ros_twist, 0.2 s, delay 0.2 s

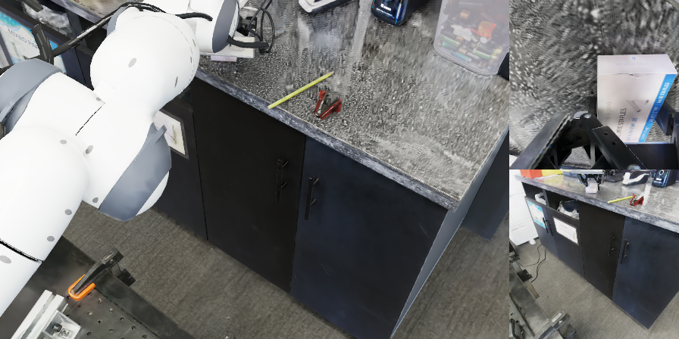R 842 308 12, 38 25 -89, -56 83 -1, 55. Camera 109 -378 822, 48 40 -78, 64 -77 0

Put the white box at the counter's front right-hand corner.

twist: {linear: {x: 0.001, y: 0.002, z: 0.113}, angular: {x: 0.00, y: 0.00, z: 0.00}}
gripper: {position: 0.015}
